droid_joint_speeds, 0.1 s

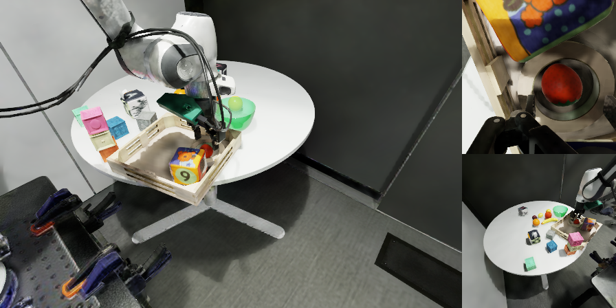R joints -6 33 6 -121 -6 153 6, 571 11 50, -1 1 -100, 1 100 1, 70. Camera 207 -418 487, 56 51 -66, 66 -75 -2

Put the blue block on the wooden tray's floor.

[0.23, -0.52, -0.03, -0.19, 0.14, -0.34, 0.72, 0.16]
